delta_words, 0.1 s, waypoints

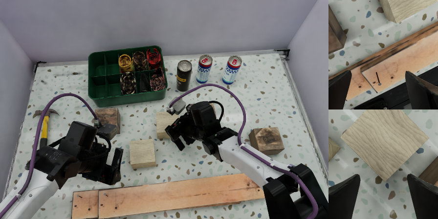R 46 813 345, -56 67 48, 65 0 76, 71. L -183 750 181, 31 91 26, 92 -22 -31, 81. Camera 872, -1 88 47, 100 1 0

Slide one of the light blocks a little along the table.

R left 20 down 19 away 10 tipaway 1 close 1 L left 6 down 16 near 61 tipnear 3 ccw 18 tipright 4
